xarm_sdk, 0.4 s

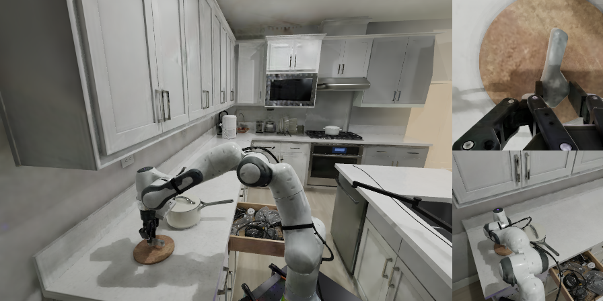R 548 381 64, 0 1 -100, -66 75 1, 31. Camera -312 622 723, 75 -60 -27, -62 -78 0
arm.set_servo_cartesian([548.2, 380.7, 63.7, 179.7, 0.1, -138.8])
arm.set_gripper_position(303)

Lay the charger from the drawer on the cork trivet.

arm.set_servo_cartesian([550.9, 385.4, 45.4, 180.0, 0.0, -138.4])
arm.set_gripper_position(3)
